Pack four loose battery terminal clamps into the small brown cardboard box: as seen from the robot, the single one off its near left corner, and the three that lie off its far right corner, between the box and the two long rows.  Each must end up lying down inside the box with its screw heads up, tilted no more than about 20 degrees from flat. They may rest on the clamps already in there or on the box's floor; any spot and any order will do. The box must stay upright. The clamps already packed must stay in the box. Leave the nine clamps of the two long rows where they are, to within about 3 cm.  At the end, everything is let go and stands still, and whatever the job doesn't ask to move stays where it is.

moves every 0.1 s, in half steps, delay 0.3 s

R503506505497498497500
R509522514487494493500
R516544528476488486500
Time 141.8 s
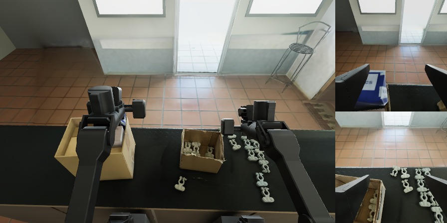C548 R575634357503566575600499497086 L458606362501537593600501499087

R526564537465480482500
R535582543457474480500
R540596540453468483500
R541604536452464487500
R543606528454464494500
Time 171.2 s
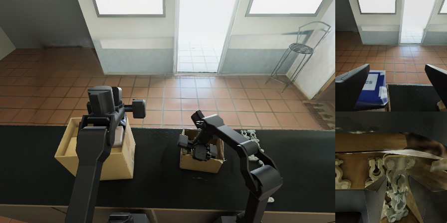C548 R525683344468594492407470518033 L458606362501537593600501499087

R547398538508500502500
R561414547508500502500
R572426562518502502510
R573428564528502502510
R568436561531500501500
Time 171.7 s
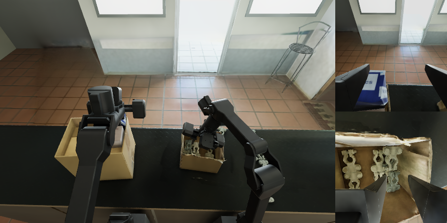C548 R532663349467594495407469518033 L458606362501537593600501499087

R563442556529500500500
R536466531516500500500
R510488509506500499500
hold
hold
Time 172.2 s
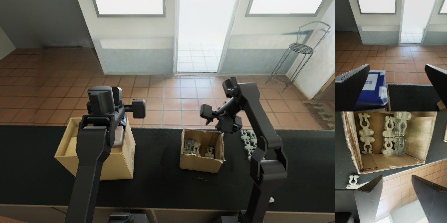C548 R549648364466593515408464512044 L458606362501537593600501499087

hold
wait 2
R514518518499504496500
R552566559496514483500
R598622601491526467500
R630656612489532458500
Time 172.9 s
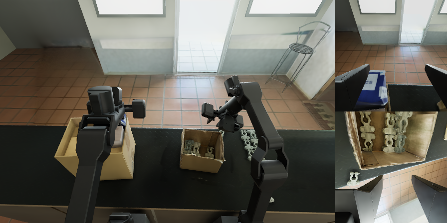C548 R549648365466593516407464511044 L458606362501537593600501499087

R629650591489530460500
R590606554492520473500
R540546522496508489500
R507508506
hold
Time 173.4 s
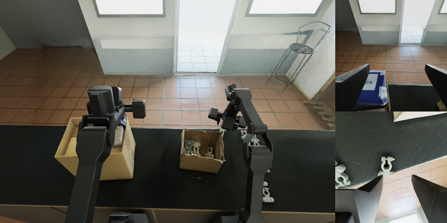C548 R574679385496599512406492533044 L458606362501537593600501499087

hold
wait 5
R500512500498500500500
R502524500496500499500
R502530500494498501500
R500530500494498501500
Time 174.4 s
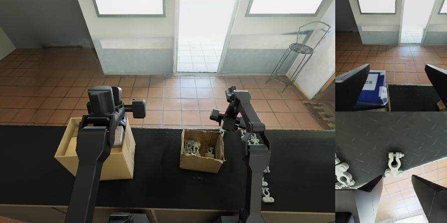C548 R577683387499599511406495535044 L458606362501537593600501499087

R500528502494498501500
R501528502
R500530502494498501500
R500528502
R501526502496500499500
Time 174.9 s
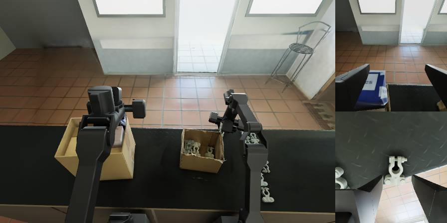C548 R577689387499600506406497534044 L458606362501537593600501499087

R500528500
R500532502496500499500
R501520502498500501472
R502506500498500500472
R500498502500500500486
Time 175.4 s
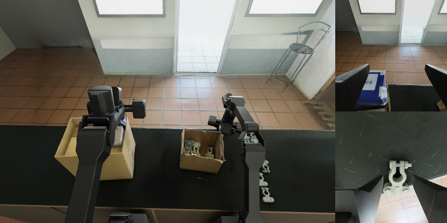C548 R577697387498600502406498533044 L458606362501537593600501499087

R500498502500500500492
R500498502502500500492
R502500500502500500492
R502480500504500501490
R500458500506500499490
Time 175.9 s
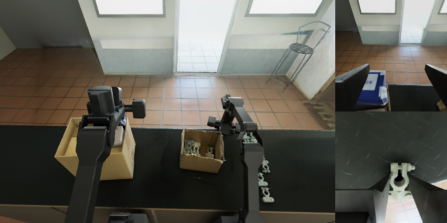C548 R577699387499600501406498533024 L458606362501537593600501499087

R500418500515500499490
R499390498521500499490
R488382489521500499490
R478386479516500500490
R460404458506500501490
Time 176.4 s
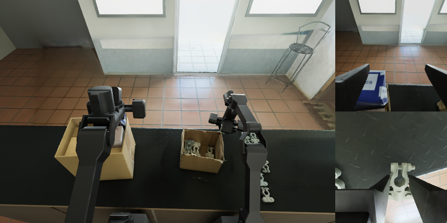C548 R577688387499600508406496533024 L458606362501537593600501499087

R446416442500500502490
R435430434499500504490
R430438430503500505490
R430440430507500504490
R430438430509500504490
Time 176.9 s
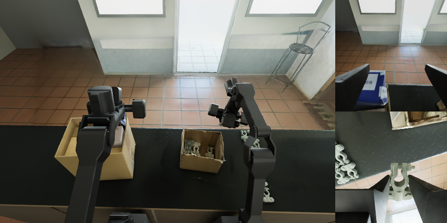C548 R568662378498599516406493532024 L458606362501537593600501499087

R430438430513500507490
R430438428512500509490
R430438428514498511490
R430436430517498514490
R454458452512500511490
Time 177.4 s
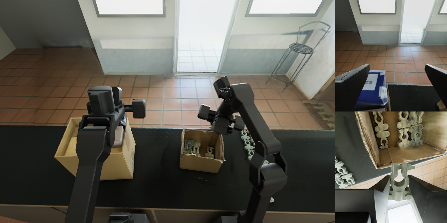C548 R550646361494597523406487531024 L458606362501537593600501499087

R474480478505500505490
R493496494
R499498498
hold
hold
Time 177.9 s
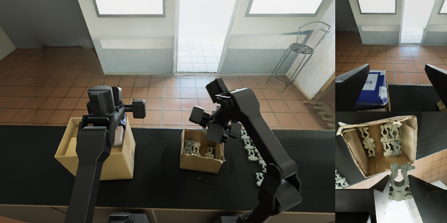C548 R539635349486594531407477529024 L458606362501537593600501499087

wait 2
R490518508496496501490
R471570528487486505490
R455632545475474513490
R447668543469468518490
R456660529471472518490
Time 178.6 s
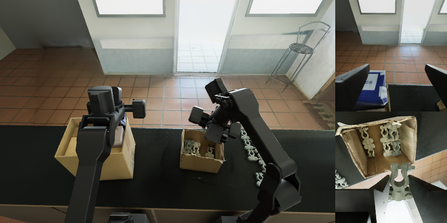C548 R538638350485595529407477528024 L458606362501537593600501499087

R472610514481480512490
R487546503492490506490
R498508501
hold
hold
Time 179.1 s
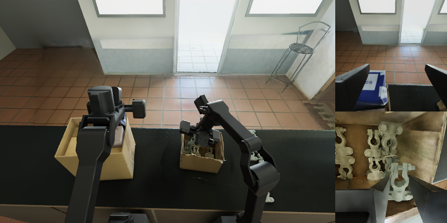C548 R528670357470595505406470514024 L458606362501537593600501499087

hold
R498512500
R498524500
R500532502
R500532502
R501530502
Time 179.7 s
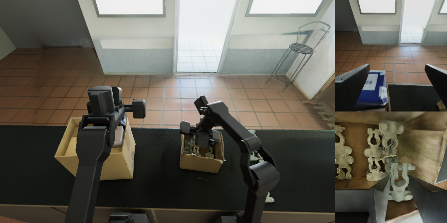C548 R528672357470595505406469513024 L458606362501537593600501499087

R500528500
R499528506
R498528510
R498520508
R501516502
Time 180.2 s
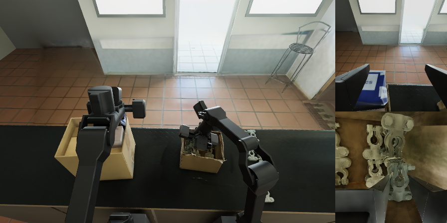C548 R528679357470595505406469513024 L458606362501537593600501499087

R500514500
R500510500500502500514
R500504500500502500511
R500502500500502500507
hold
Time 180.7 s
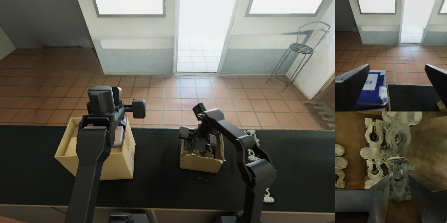C548 R528683358470595505406469513025 L458606362501537593600501499087

hold
hold
hold
hold
R500480498
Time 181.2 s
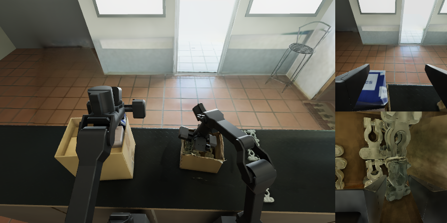C548 R528683358470595505406469514034 L458606362501537593600501499087

R500458498
R500418500508500502500
R500392498513500505500
R510408494520496492500
R519438488523494479500
R531462481527494471540
R541466475527496471540
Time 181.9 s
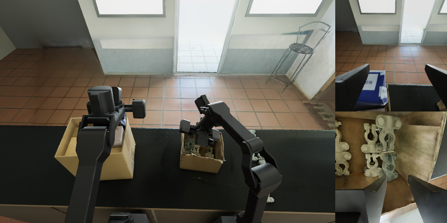C548 R528667358469594511406467512034 L458606362501537593600501499087

R528480484519498482536
R514490493508500492514
hold
hold
hold
